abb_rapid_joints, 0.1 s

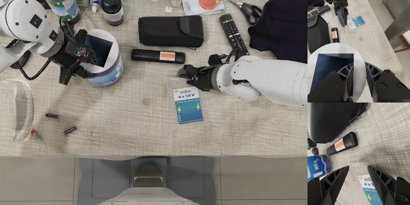R joints -7 -43 -50 -94 157 6 -1, 367 -120 26, 22 54 -81, -31 -75 -58, 50. L joints 28 -32 -12 -99 -13 17 -71, 359 154 158, -13 -40 -91, -96 29 1, 27. Camera 153 0 849, 16 -2 -99, 0 -100 2
T_ROB_R: MoveAbsJ [-7.3,-42.9,-49.7,-94.3,156.8,6.3,-1.1], vmax, fine, tool0;
T_ROB_R: g_MoveTo 50.5;
T_ROB_L: MoveAbsJ [27.8,-31.7,-12.1,-99.0,-13.3,16.6,-71.2], vmax, fine, tool0;
T_ROB_L: g_MoveTo 26.6;

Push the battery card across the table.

T_ROB_R: g_MoveTo 50.2;
T_ROB_L: MoveAbsJ [27.2,-31.5,-12.7,-99.6,-13.8,16.7,-71.5], vmax, fine, tool0;
T_ROB_L: g_MoveTo 0.0;
